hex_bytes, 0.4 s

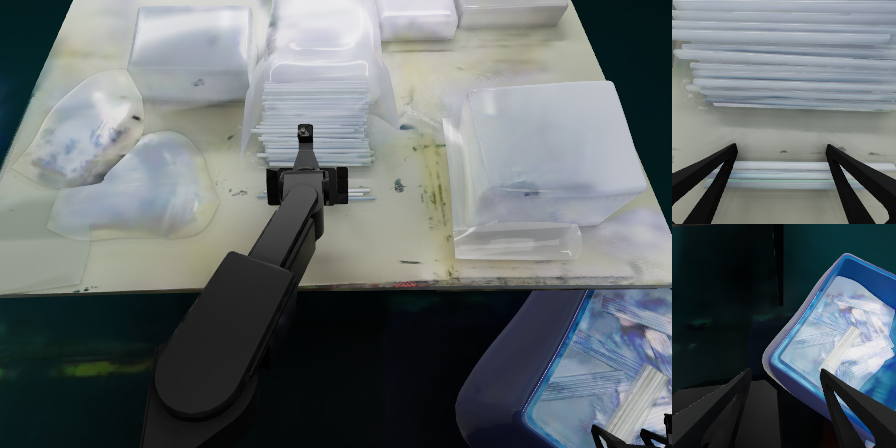R 478 711 -39, 5 79 61, 100 -1 -8, 77. L -43 657 398, -2 83 55, 100 0 3, 100. Camera 1280, 1 90 43, 100 -2 0

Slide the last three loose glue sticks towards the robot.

AD945F79BAD286151639270580A7287F557C82A004
